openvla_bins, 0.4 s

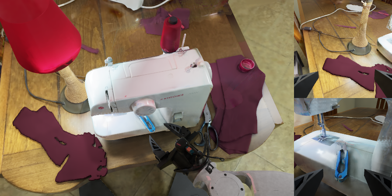R 40 110 699, -61 -51 61, 76 -58 27, 58. L -430 152 506, 19 -48 85, 97 20 -10, 90. Camera 796, 0 -42 -91

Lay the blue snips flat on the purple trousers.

114 117 139 125 134 133 115 128 128 128 128 128 128 255
